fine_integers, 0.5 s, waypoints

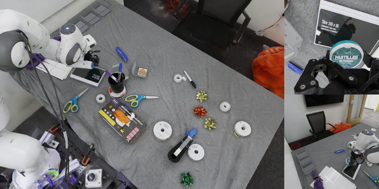R 527 256 79, 14 9 -99, -53 85 0, 78. Camera 193 -443 1052, 35 29 -89, 64 -77 0
52660,25640,7901,-8205,28658,670,7774

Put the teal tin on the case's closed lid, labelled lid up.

48748,26636,7445,-7381,28758,697,3760
